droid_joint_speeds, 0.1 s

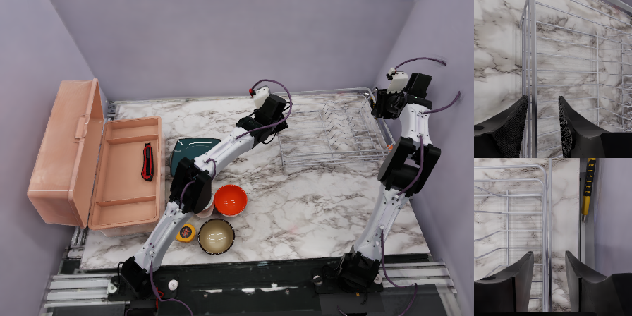R joints -27 137 125 -32 -22 -20, 571 -530 115, 77 4 -64, 4 -100 -2, 36. L joints -44 149 142 -27 -18 -50, 521 -141 126, 79 -30 -53, 1 -86 51, 36. Camera -154 17 924, 55 -1 -84, -3 -100 -1

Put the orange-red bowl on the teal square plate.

[0.00, 0.02, 0.39, -0.39, 0.01, -0.01, 0.60, 0.06, -0.24, -0.12, -0.11, 0.05, 0.04, 0.60]
